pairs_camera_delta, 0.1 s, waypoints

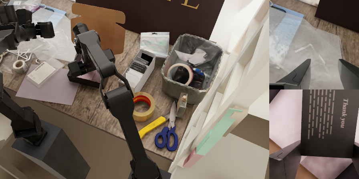R -180 -84 1014, -10 33 94, 90 -37 23, 52. L -389 -261 993, 26 -39 88, 96 3 -28, 30. Camera 882, 0 -51 -86

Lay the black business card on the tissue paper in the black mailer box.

R: position x=+0 y=+4 z=+7 rotation rx=-0.3 ry=+0.6 rz=+0.2 grip=-4 | L: position x=+0 y=+0 z=-1 rotation rx=-0.5 ry=-0.5 rz=+0.5 grip=-1
